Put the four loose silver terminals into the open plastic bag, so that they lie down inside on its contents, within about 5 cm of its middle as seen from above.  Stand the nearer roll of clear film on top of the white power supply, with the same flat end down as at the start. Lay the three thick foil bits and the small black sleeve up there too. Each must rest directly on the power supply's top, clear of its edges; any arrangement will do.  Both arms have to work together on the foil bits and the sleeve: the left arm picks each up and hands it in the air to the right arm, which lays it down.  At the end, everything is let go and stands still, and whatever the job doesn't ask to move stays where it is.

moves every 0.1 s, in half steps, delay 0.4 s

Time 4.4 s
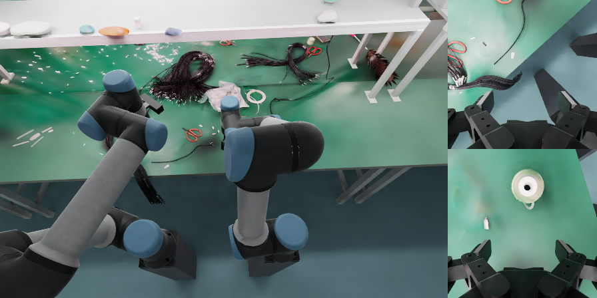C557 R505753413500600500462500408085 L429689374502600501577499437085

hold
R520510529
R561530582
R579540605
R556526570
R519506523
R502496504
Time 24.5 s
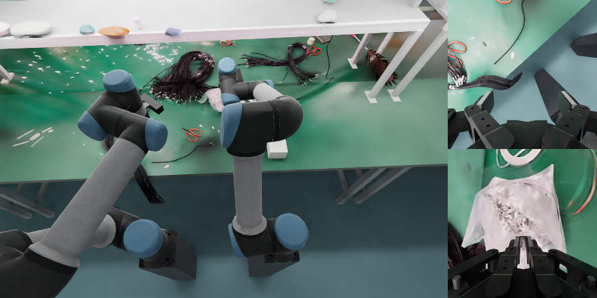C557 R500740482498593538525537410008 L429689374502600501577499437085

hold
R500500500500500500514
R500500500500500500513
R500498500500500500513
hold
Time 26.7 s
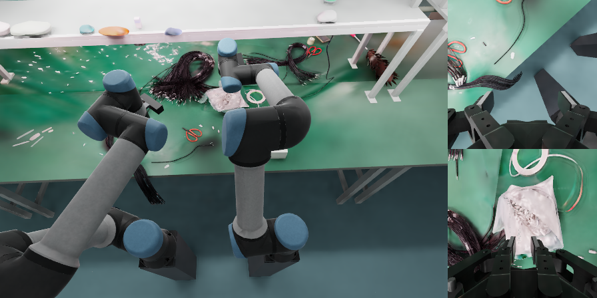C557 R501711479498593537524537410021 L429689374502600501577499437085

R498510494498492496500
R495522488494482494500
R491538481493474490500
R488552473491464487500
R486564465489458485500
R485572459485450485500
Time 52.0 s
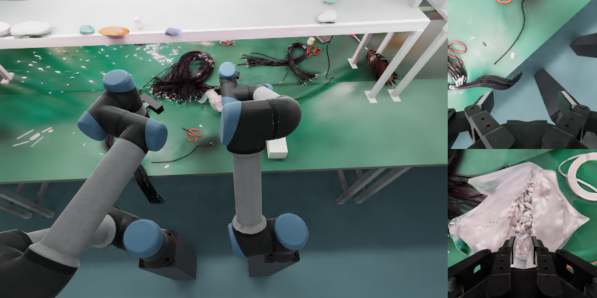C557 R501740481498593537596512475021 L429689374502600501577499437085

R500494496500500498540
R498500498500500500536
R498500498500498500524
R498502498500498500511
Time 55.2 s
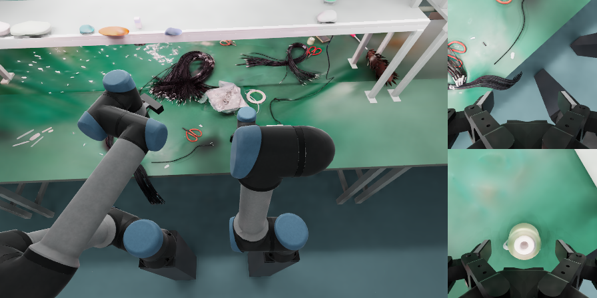C557 R522760404500600500580500440085 L429689374502600501577499437085

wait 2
R500502500500500500460
R500500500500500500460
R500500500500500500460
R500500500500500500460
R500500500500500500460
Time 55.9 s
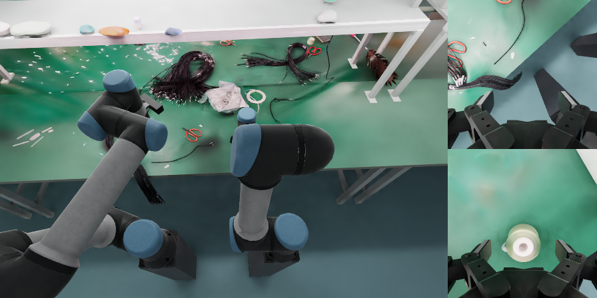C557 R522761404500600500580500440082 L429689374502600501577499437085

R500500500500500500460
R500500500500500500460
R500500500500500500460
hold
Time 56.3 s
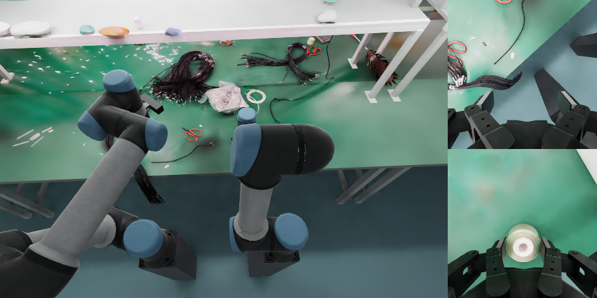C557 R522761404500600500580500440043 L429689374502600501577499437085

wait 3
R500488500
R500476500
R500466502
R500464502
R500462504
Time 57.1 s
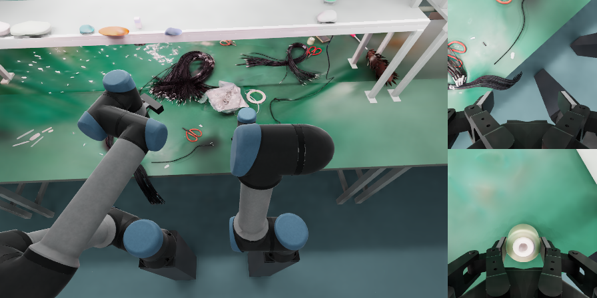C557 R522761404500600500580500440043 L429689374502600501577499437085

R500462504
R500462506
R500462504
R500460504
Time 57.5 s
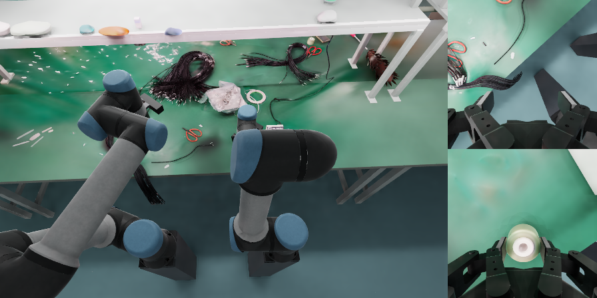C557 R522755403500600499580499440043 L429689374502600501577499437085

R500460504
R500472506
R500486506
R500494504
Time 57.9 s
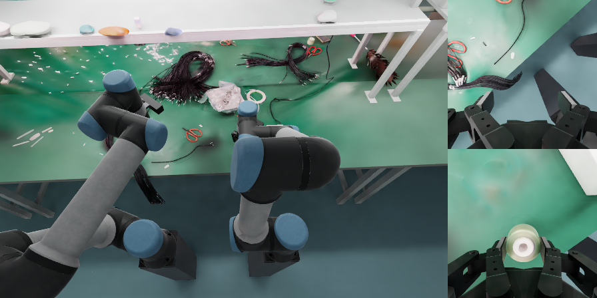C557 R522750403500600499580499440043 L429689374502600501577499437085

R500494504
R500496504
R500496504
hold
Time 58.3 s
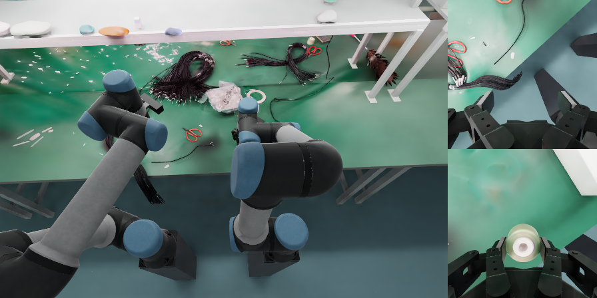C557 R522746404500600499580499440043 L429689374502600501577499437085

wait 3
R509498509500506500490
R536494534500526500490
R574490565500552500490
R610486589500574500490
R638486597500586502490
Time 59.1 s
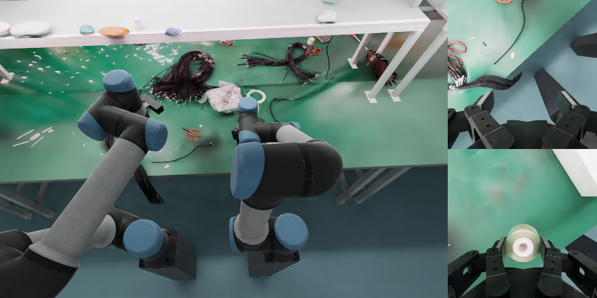C557 R522746404500600500580500440043 L429689374502600501577499437085

R652486594500588502490
R651490580500584500490
R628494560500568500490
R588498536498546500490
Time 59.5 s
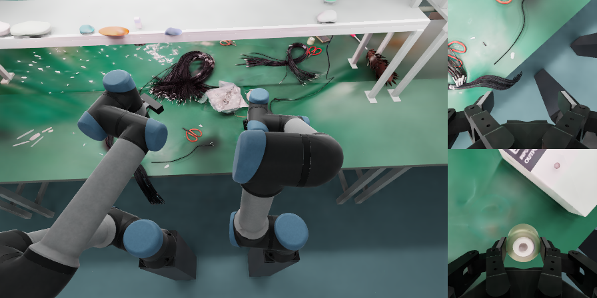C557 R537744416500600500556500417043 L429689374502600501577499437085

R541500515498520502490
R510502503
R500504498
R498504500
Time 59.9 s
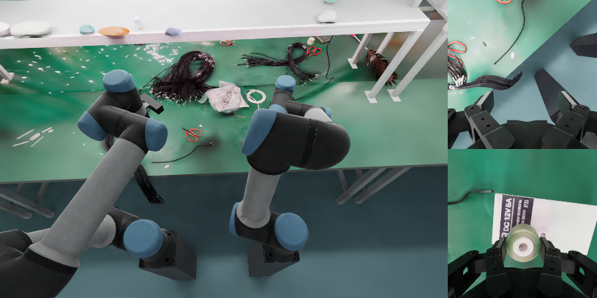C557 R562741430500600501510501400043 L429689374502600501577499437085

R498504500
hold
hold
hold
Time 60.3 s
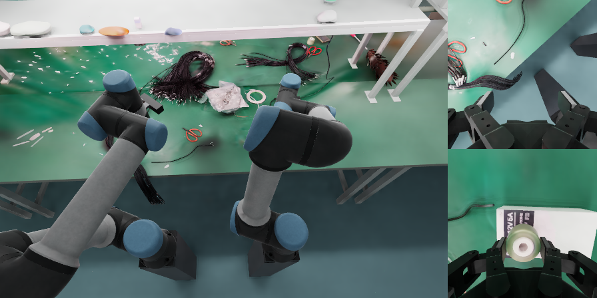C557 R565741431499600500504500400043 L429689374502600501577499437085

R500504498
R500506498
R500508500
R500508500
R500508500
R498508498
R498508498
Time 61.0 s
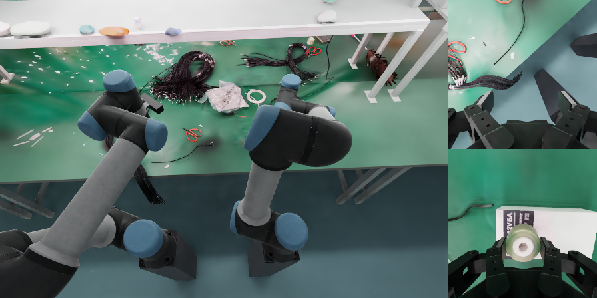C557 R565742431499600500504500400043 L429689374502600501577499437085

R498508498
R500508498
R500508498
R498508498
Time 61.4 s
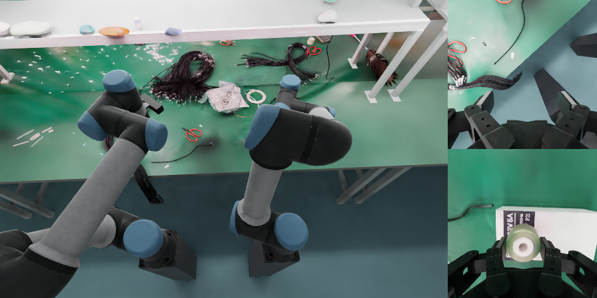C557 R565743431499600500504500400043 L429689374502600501577499437085

R498508498
R498508498
R500508498
R500506498
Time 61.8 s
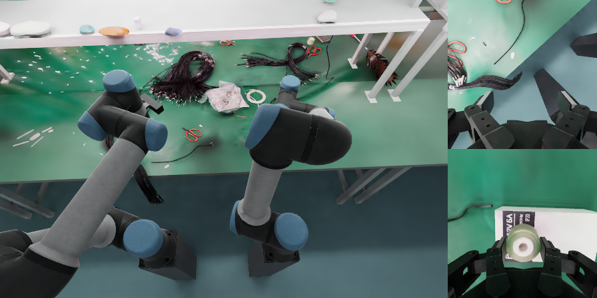C557 R565744431499600500504500400043 L429689374502600501577499437085

R498504498
hold
hold
hold
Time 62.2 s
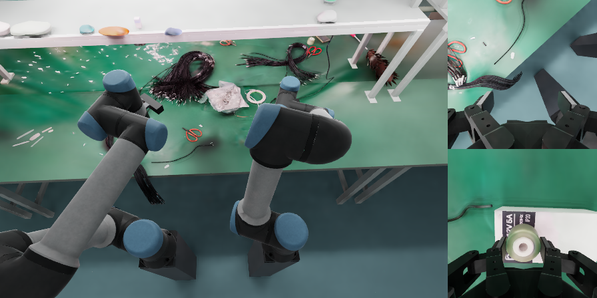C557 R565745431499600500504500400043 L429689374502600501577499437085

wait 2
R500500500500500500518
R500500500500500500518
R500500500500500500518
R500500500500500500511
R500488500
R500476500
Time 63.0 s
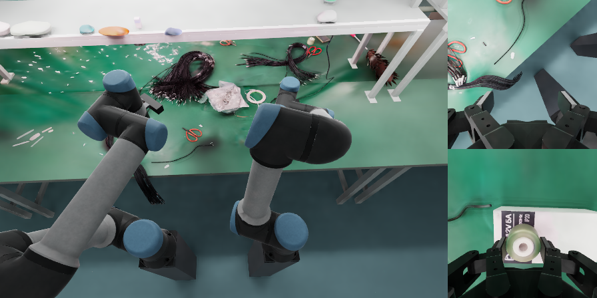C557 R565745431499600500504500400047 L429689374502600501577499437085

R500464502
R500462502
R502466502
R502466502502500498460
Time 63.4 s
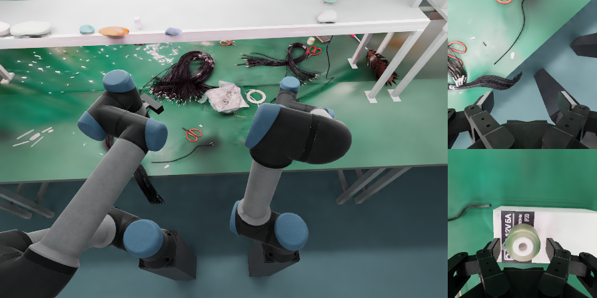C557 R565744431499600499504499400061 L429689374502600501577499437085

R502464504502500498460
R502458504502500498463
R502458504502500500479
R502458504502500500494
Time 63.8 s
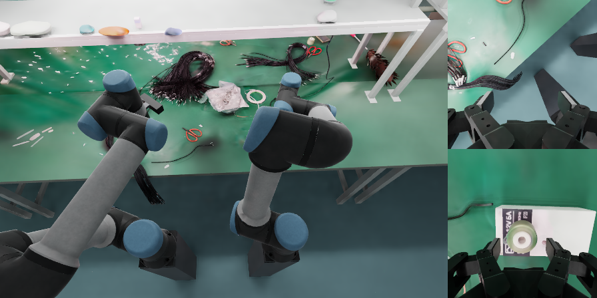C557 R565739430499600499504499400058 L429689374502600501577499437085

R502468504
R502480502
R502490502
R502492502
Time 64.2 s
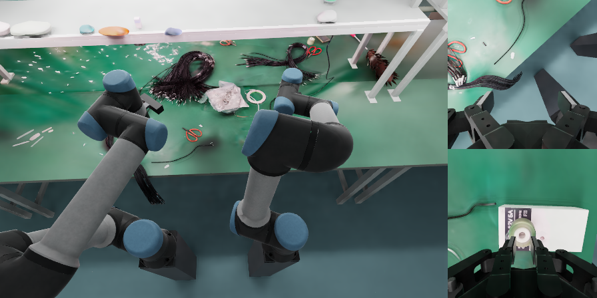C557 R565733431499600500505500400021 L429689374502600501577499437085

R502492502
R502492502
R502494502
hold
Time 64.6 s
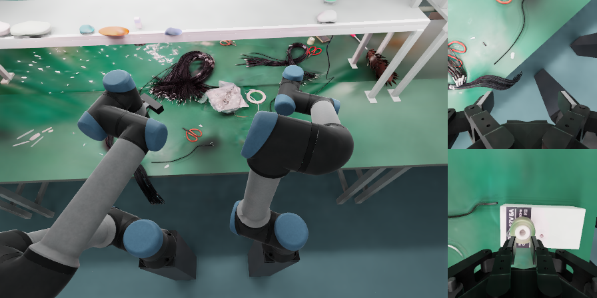C557 R565731431499600500505500400021 L429689374502600501577499437085

hold
hold
hold
R503506490496500506500
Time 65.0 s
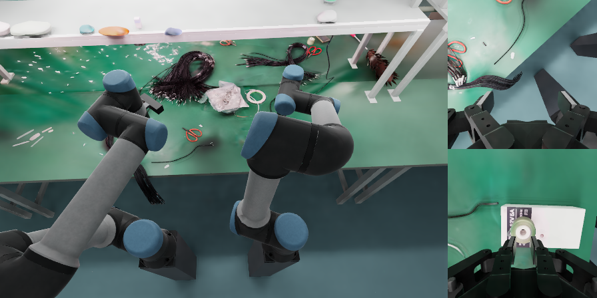C557 R565730431499600500505500400021 L429689374502600501577499437085

R506522464489496521500
R510540433483494543500
R506546410482494563500
R500536404487500577500
R493516415497508582500
R492500435505514576500
R493488457510516561500
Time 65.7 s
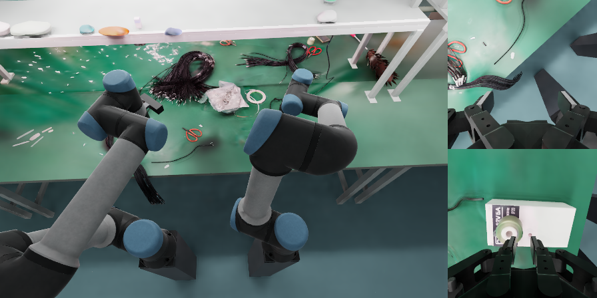C557 R566734423483598493508494400021 L429689374502600501577499437085

R498488476509512541500
R499496490505508518500
R498502496502502506500
R496506498
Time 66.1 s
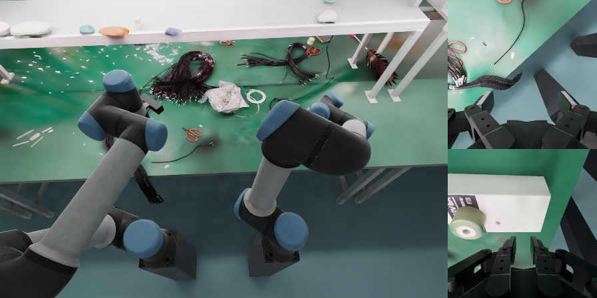C557 R565736409435576495504497400021 L429689374502600501577499437085

R496504498
R498504498
R496504498
R498502498
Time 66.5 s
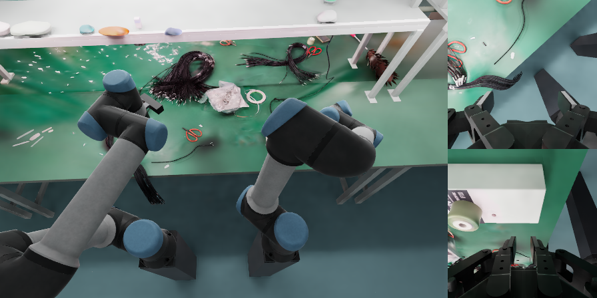C557 R566735408429571499502501400021 L429689374502600501577499437085

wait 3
L500502502
L499506510500506500500
L497516520500512500500
L496524530500518500500
L494534538500522500500
L491542546500528500500
L487552551500534502500
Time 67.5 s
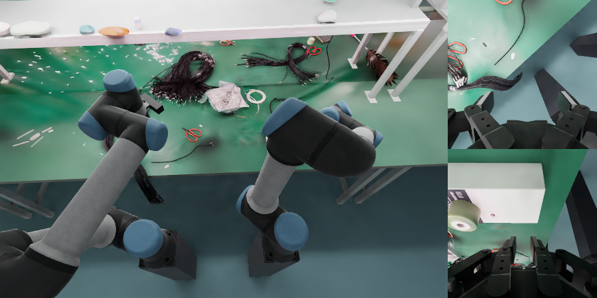C557 R565735407429570499502500400021 L429690376502600501575499434085

L482558557500538502500
L478566559500540502500
L472572560500542500500
L468578558500544500500
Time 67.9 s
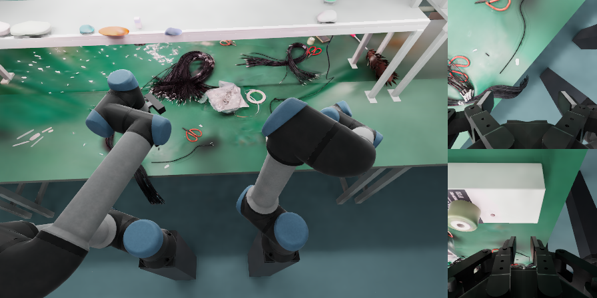C557 R565735407429570499502500400021 L427697384502600501563500422085

L462584556500546500500
L459588551500546502500
L455590547500546502500
L453592541500546502500
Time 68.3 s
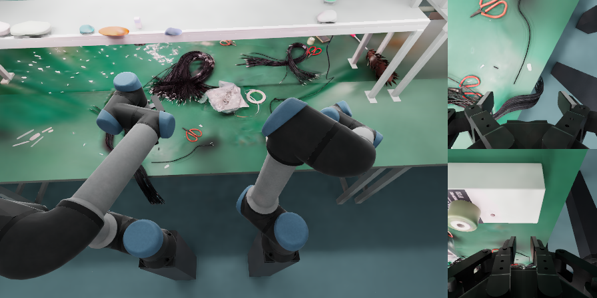C557 R565735407429570499502500400021 L423707394501600501544500410085

L452592535498546500500
L450590529498546502500
L450586523498542502500
L453582517500540502500
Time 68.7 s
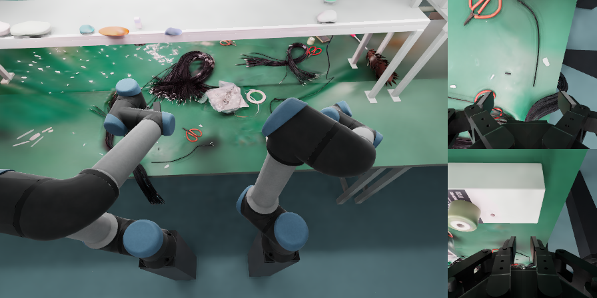C557 R565735407429570499502500400021 L415724405501600501512501401085

L457576513500536500500
L461568508500532500500
L466560504498526500500
L472550500498522500500
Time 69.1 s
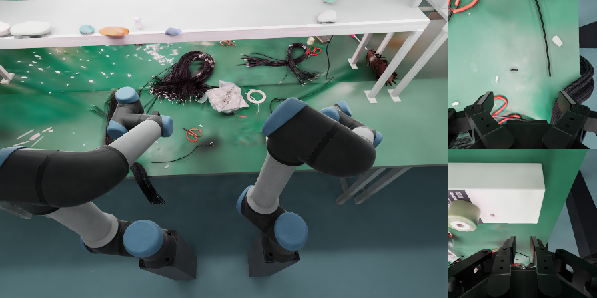C557 R565735407429570499502500400021 L406740410500600500485501401085

L478538501498516500500
L488522499500510500500
L494510500
L498504498
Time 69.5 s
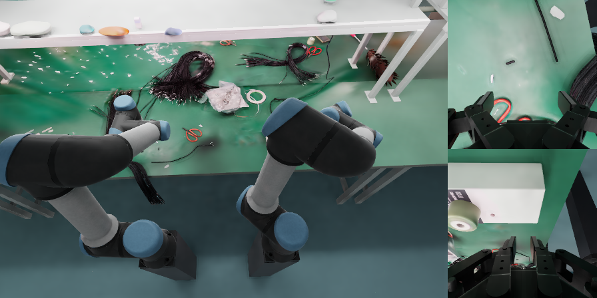C557 R565735407429570499502500400021 L400751411500600500467500406085

hold
hold
hold
hold
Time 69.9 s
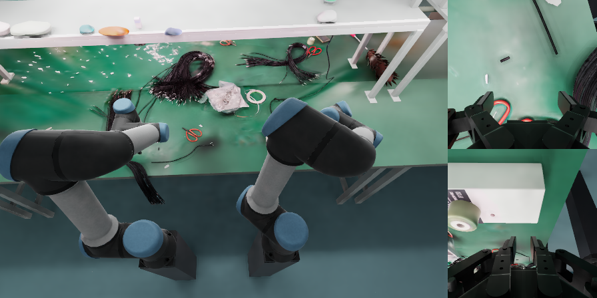C557 R565735407429570499502500400021 L398753411501600500463500407085

L512510535
L538528597
L548538621
L535526580
L512510525
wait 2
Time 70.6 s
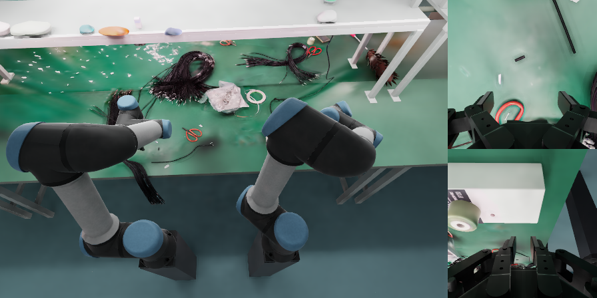C557 R565735407429570499502500400021 L403757424501600500463500407085

hold
L502502500500502500460
L502506500500502500460
L500508500500504500460
L500510500500504500460
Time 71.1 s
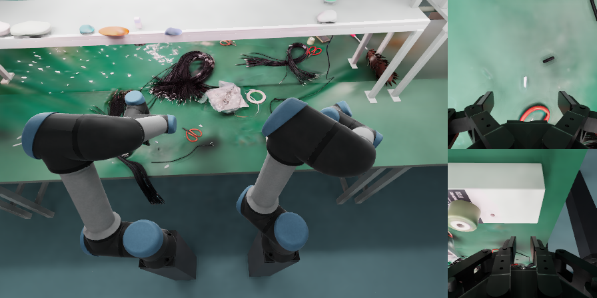C557 R565735407429570499502500400021 L404759427501600500463500407085

L500510500500504500467
L500510498500502500479
L500506498500502500492
L500506498
